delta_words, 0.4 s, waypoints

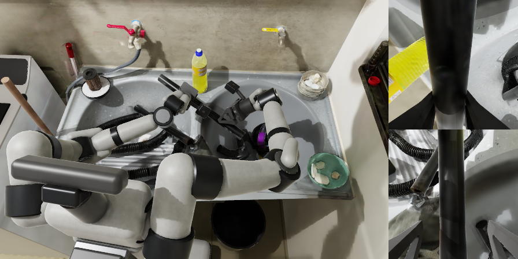R 102 871 626, -71 70 7, 49 42 76, 70. L -42 859 714, 13 76 64, -56 59 -58, 31. Base. Camera 963, -2 84 55, 100 2 0

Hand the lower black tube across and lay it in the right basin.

R left 20 down 16 away 1 tipaway 0 close 44 L right 0 close 16 B500500500
